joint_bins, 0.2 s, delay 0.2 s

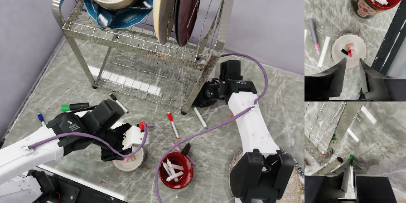R joints 16 144 122 -50 -32 -16, 480 -80 20, 12 59 -80, 64 -66 -39, 11. L joints -32 81 54 -42 31 26, 199 99 101, 0 -61 -80, -90 -36 27, 37. Camera 169 -9 760, 32 11 -94, 33 -94 0

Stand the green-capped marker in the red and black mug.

124 120 131 115 124 128 0 108 109 112 158 110 84 109
